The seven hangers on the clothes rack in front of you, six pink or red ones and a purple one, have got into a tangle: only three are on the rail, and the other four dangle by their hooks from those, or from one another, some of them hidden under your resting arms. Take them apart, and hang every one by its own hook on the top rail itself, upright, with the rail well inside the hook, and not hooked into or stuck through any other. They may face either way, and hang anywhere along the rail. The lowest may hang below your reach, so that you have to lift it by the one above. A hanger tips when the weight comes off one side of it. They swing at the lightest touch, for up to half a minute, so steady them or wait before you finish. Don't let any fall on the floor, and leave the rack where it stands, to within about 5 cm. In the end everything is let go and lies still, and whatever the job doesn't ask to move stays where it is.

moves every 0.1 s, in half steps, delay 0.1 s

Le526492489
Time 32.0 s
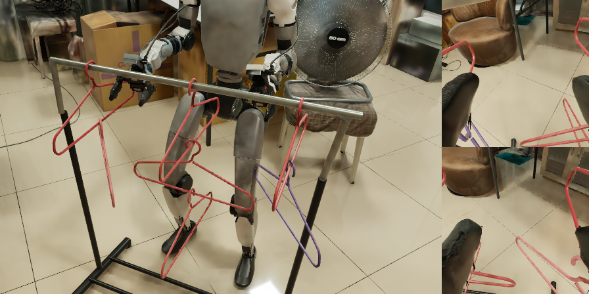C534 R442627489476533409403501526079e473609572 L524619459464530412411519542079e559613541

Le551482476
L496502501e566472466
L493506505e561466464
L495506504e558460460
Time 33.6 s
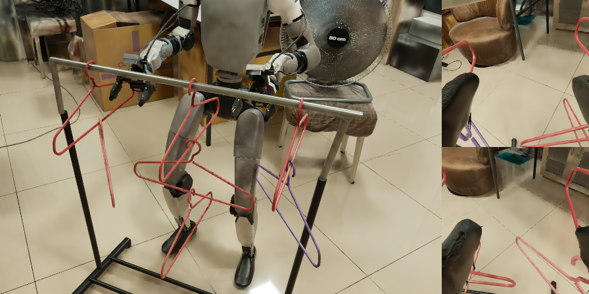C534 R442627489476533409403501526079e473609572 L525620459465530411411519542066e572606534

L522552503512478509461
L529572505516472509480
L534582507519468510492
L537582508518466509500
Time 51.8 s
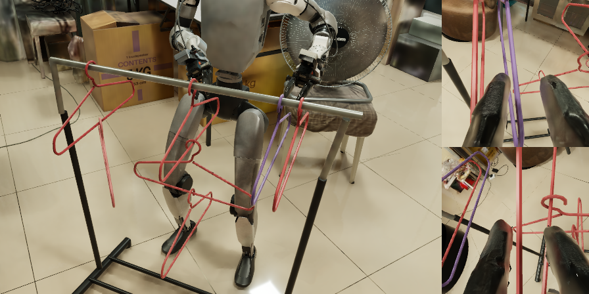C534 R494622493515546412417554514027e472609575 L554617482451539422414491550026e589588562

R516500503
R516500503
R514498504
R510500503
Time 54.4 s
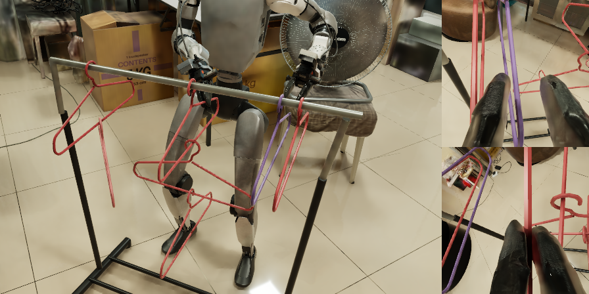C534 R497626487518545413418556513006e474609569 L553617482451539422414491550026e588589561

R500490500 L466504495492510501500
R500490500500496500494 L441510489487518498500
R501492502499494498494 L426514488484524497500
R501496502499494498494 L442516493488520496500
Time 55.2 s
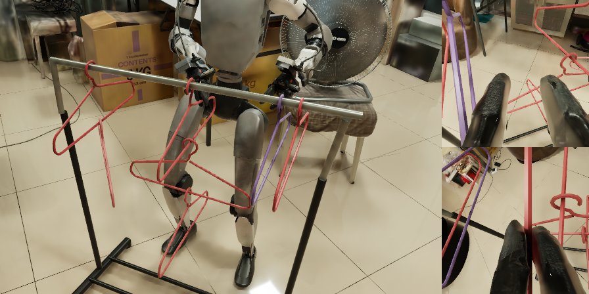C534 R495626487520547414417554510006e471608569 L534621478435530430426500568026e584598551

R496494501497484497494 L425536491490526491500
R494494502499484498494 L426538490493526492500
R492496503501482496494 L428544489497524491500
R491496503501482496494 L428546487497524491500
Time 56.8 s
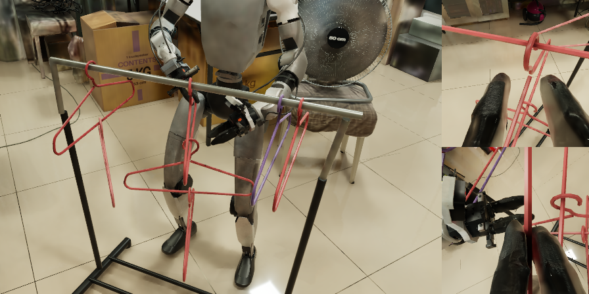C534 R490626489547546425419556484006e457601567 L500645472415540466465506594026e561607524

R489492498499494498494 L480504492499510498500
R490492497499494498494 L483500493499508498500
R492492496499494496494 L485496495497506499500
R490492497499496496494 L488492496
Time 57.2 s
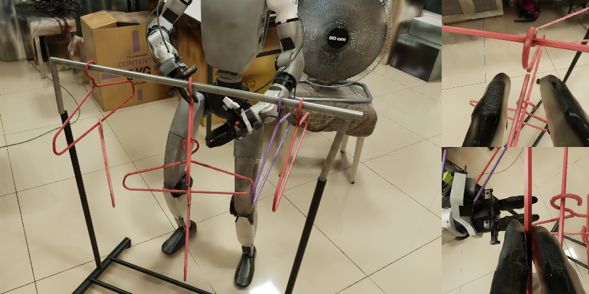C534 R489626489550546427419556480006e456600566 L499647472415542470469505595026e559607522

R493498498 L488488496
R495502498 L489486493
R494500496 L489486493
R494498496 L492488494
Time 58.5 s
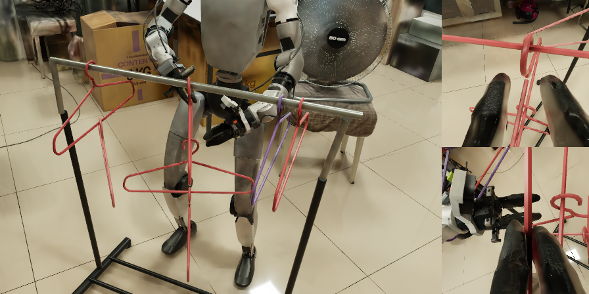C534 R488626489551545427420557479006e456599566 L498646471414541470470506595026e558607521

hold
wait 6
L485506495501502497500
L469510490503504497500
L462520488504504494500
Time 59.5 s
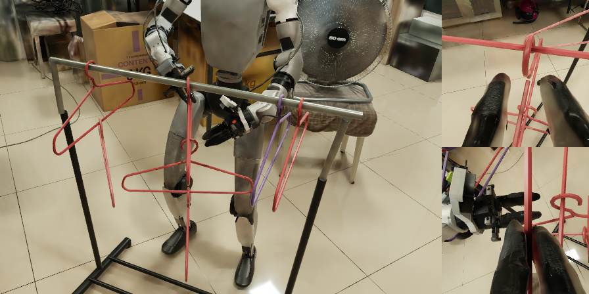C534 R488626489551545427420557479006e456599566 L495645469414541471471507595026e555606519

L464526494506504494500
L481522500504504494489
L493514505503502497489
L502510506501502497493
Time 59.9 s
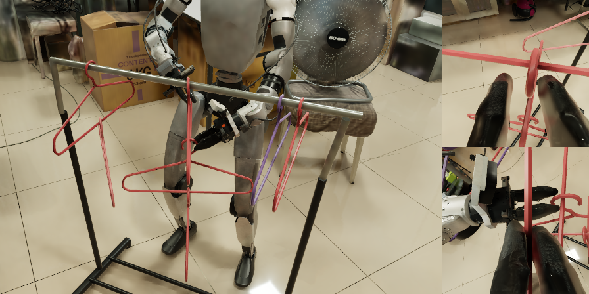C534 R488626489551545427420557479006e456599566 L490647468414544473473506596020e549604516

L498504505
L498504505
L497502503
L497502503500500500484
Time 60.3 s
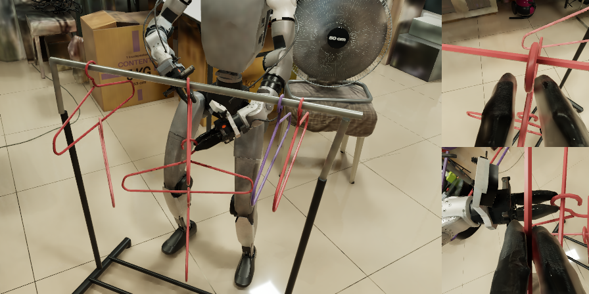C534 R488626489551545427420557479006e456599566 L491648468415545474473506596016e549604516

L499502503500500500484
L498500501500500500494
L500500500500500500494
L500500500500500500494
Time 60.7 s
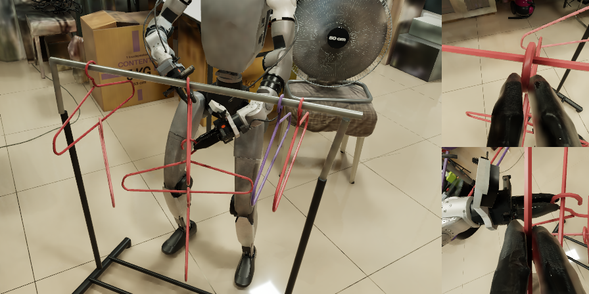C534 R488626489551545427420557479006e456599566 L490648469414545474474506596006e549604516

L501488502
L501476502
L502466499
L501460496
L503460497
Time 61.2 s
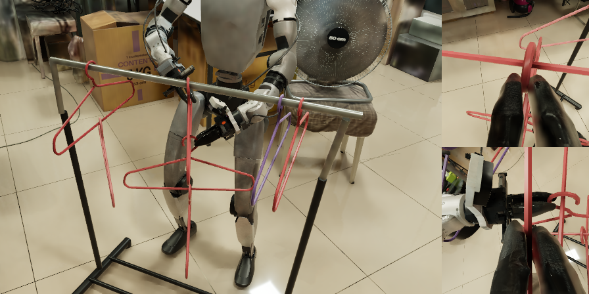C534 R488626489551545427420557479006e456599566 L491645470415546475475507597006e553605517

L505460496
L511462496
L518462496
L524468496
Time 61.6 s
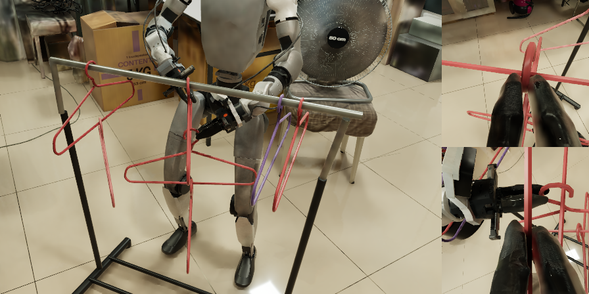C534 R488626489551545427420557479006e456599566 L493639470415546475475507597006e557605518

L527472497
L520480495
L520486495
L520492495
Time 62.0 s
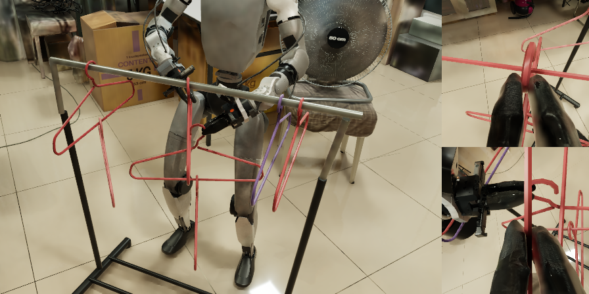C534 R488626489551545427420557479006e456599566 L496637470415546475475507597006e561604519

L523494494
L515490495
L515492495
L517494494
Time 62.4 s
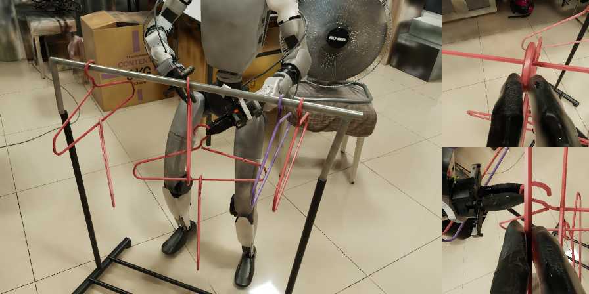C534 R488626489551545427420557479006e456599566 L498637470415546475475506597006e563604519

L519496493
L521498493
L517498494
L513496493
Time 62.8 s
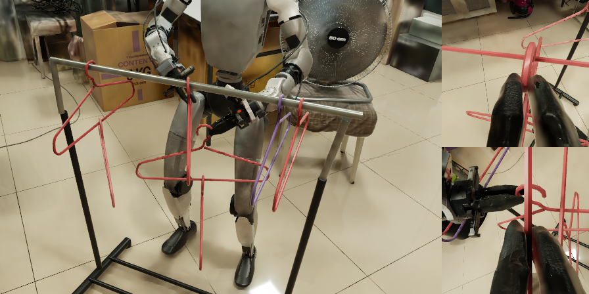C534 R488626489551545427420557479006e456599566 L500638470415546475475507597006e564604520

L508494493
L508494493
L508496493
L504496494
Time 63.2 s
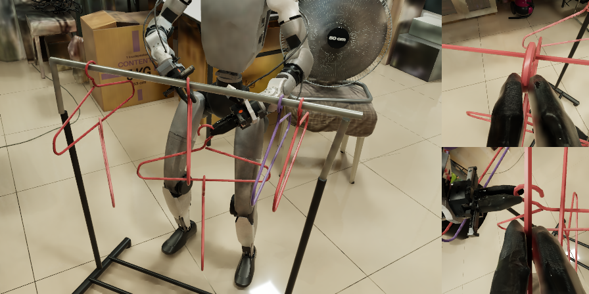C534 R488626489551545427420557479006e456599566 L501637470415546475475506597006e564604520

L503498497
hold
hold
hold
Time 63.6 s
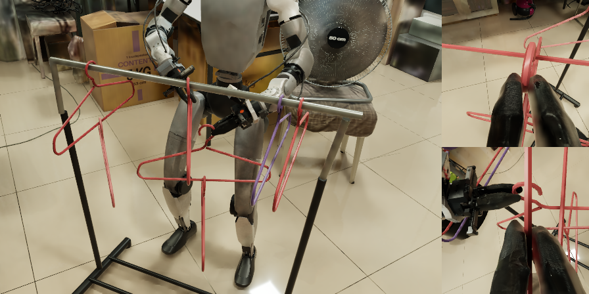C534 R488626489551545427420557479006e456599566 L502637469415545474474506596006e565604520

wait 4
R500496500 L500500500500498500494
R500492500 L502498499499496498494
R494492502500506500495 L504496501499494498494
R489496504501512502494 L504494501499492498494
R484498508498520501494 L506492500499488498494
R479498507498526501494 L508488499499486498494
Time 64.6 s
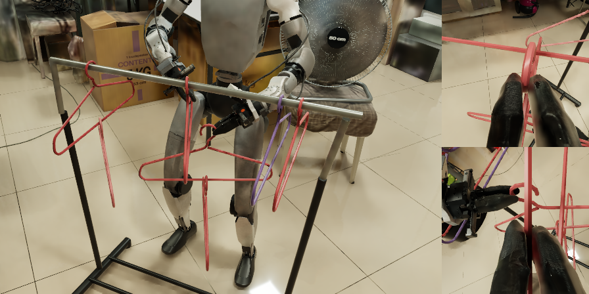C534 R487626490547546425419557484006e457600568 L503637470416546470470506595006e566604522

R475494507498532501494 L513484500499482498494
R472492506498536501494 L515480501500478500494
R472492506498534501494 L518474502500474500494
R476492504496532501494 L520468502498470501494
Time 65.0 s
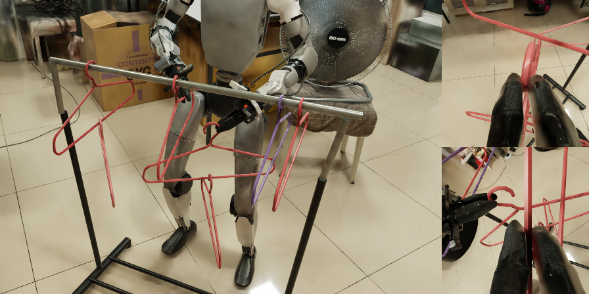C534 R483626492533546418418557498006e459603573 L505635470420547462460506591006e569604525

R480496503498526501494 L526462501500466500494
R484498502499520503494 L529458503500462500494
R487502500499512503494 L532448508500460500494
R492508501499506503495 L536440513500458500494
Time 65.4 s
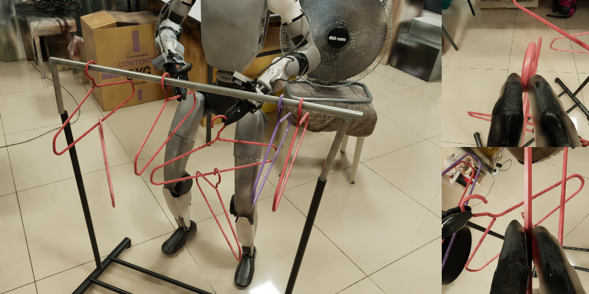C534 R480625493521545413419557510006e462604577 L511628471432548444439506579006e572606531

R496508501 L539430516500460500494
R500506500 L542428517502462499494
R503504501 L538444516502472499494
R503506501 L538446512504472501494
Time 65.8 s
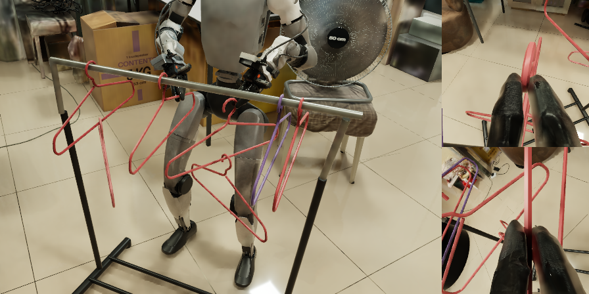C534 R479626493519545413418557511006e463605577 L517616473445548431423505564006e569608533

R503504501 L540438505505470502494
R503504501 L531452504504476501494
R503502501 L533466497507478495494
L533476491507476495494e501480455
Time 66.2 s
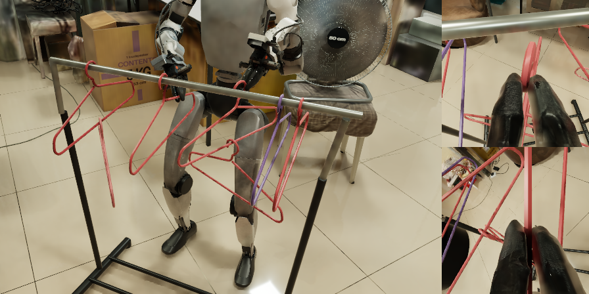C534 R479626493519545413418556511006e463605577 L524605472458547422413504549006e561609529

L515476495507486502494
L511484496505488502494
L511482490501488502494
L509484488500488500494e533478486
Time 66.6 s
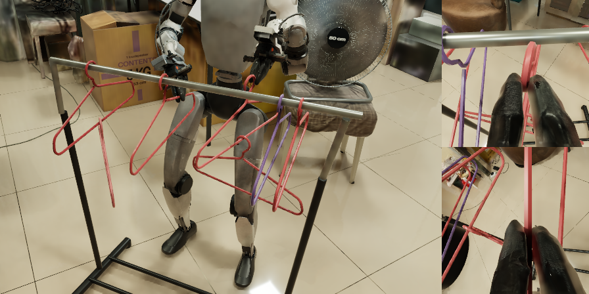C534 R480626493519545413418556511006e463605577 L527600470464547419409503542006e563607524

L506488492499490498494e535478490
L504492492497490499494
L501498496499492503494
L508494493497490499494e518488498
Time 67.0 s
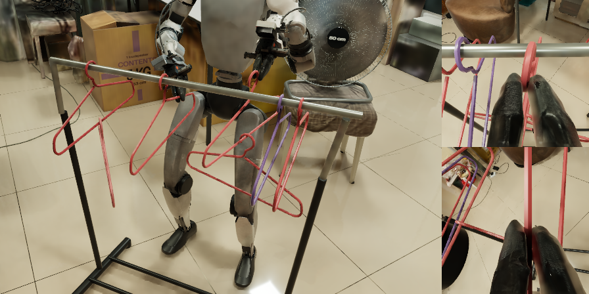C534 R480626493519545413418556511006e463605577 L528597469468545417407503537006e568603521

L510492492495490498494e524484496
L508494493497492497494
L504498494497494499494
L507500495499494498494
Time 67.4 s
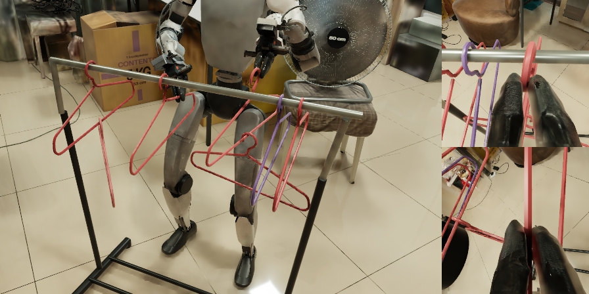C534 R480626493519545413418556511006e463605577 L529595468472543414406504533006e570602521

L505502496
L503502497
L501504497
L503504497
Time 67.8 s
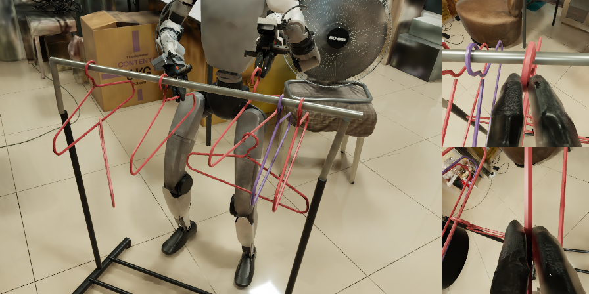C534 R480626493519545413418556511006e463605577 L529595468473543414405504532006e570602521

L503504497
L503502497
L502502499
hold
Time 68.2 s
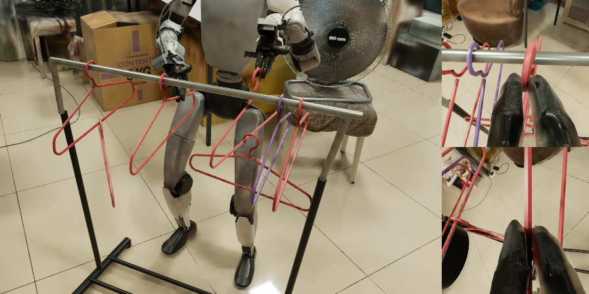C534 R480626493519545413418556511006e463605577 L530595467474543414405505531006e570602521

hold
hold
hold
hold
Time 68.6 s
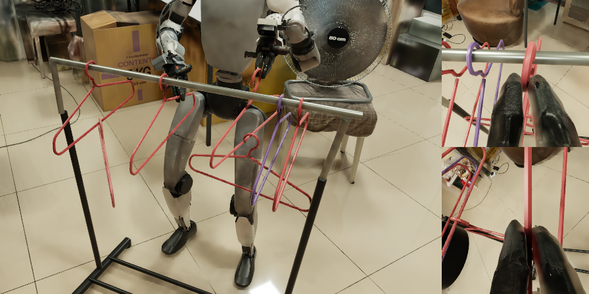C534 R480626493519545413418556511006e463605577 L530595467474543414405505531006e570602521

hold
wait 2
L496502499
L493504498500498500494
L483502495
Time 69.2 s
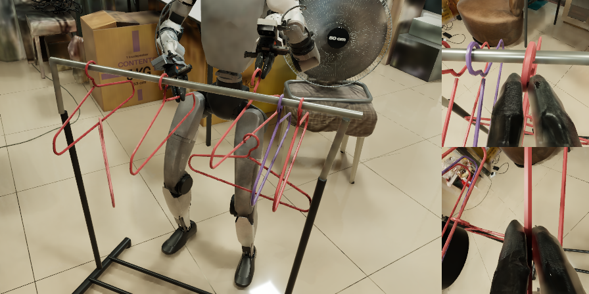C534 R480626493519545413418556511006e463605577 L529596468474544414405505531006e569602520

L480500490
L473500488
L472502487
L472506487e484496484
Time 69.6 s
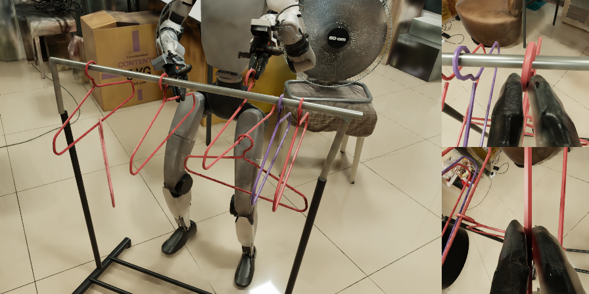C534 R480626493519545413418556511006e463605577 L524596466474543414405505531006e565602518

L474506488e487496488
L477510489
L477510489
L477512489
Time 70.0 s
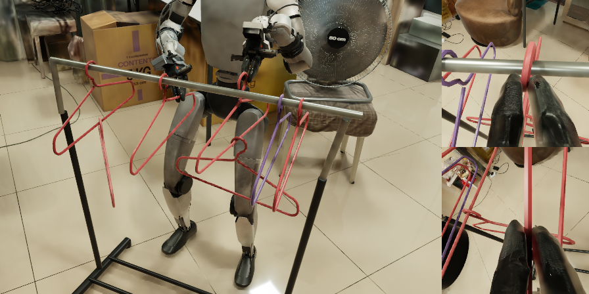C534 R480626493519545413418556511006e463605577 L520598464475544414405505530006e562602516

L477510489
L476510492
L476512493
L474514499498498501494
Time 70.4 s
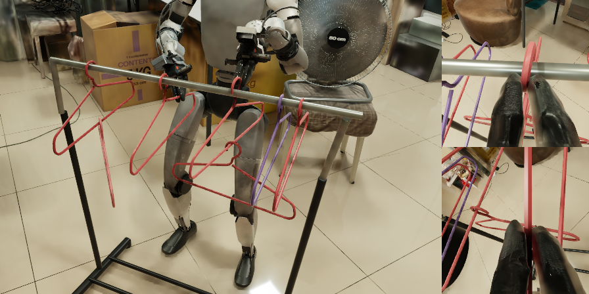C534 R480626493519545413418556511006e463605577 L516600463475544414405505530006e559603517

L473514501
L468510505496494501494
L467508508496492501494
L462502511496490501494
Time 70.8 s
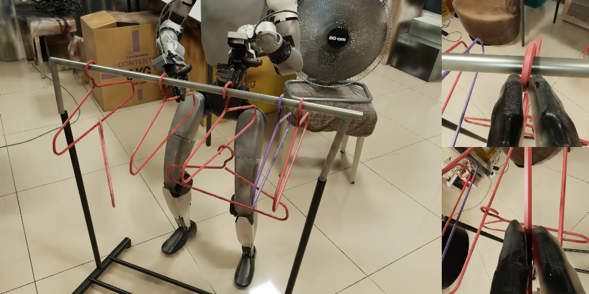C534 R480626493519545413418556511006e463605577 L511603464477544413404505528006e555605518

L459498515496490499494
L455496516496492499494
L455496516497490499494
L455496516496490499494e435508521
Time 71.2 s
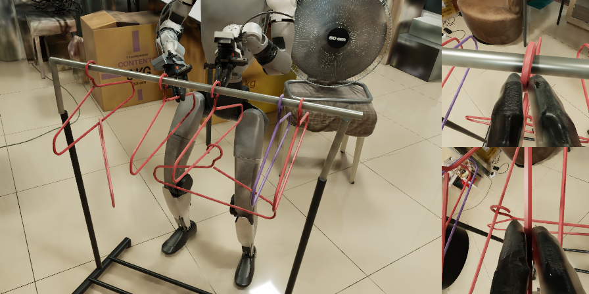C534 R480626493519545413418556511006e463605577 L504604467482544412403505522006e546607519

L455496516496490499494e433506528
L462496513495490498494
L468498511497492497494
L474492509
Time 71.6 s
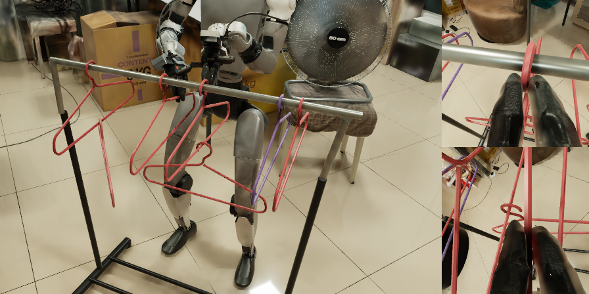C534 R480626493519545413418556511006e463605577 L497604469488544411402506516006e537607523

L477492508
L477492508496498501494e471500521
L475492509e469498521
Re501500502 L483492506e482498510
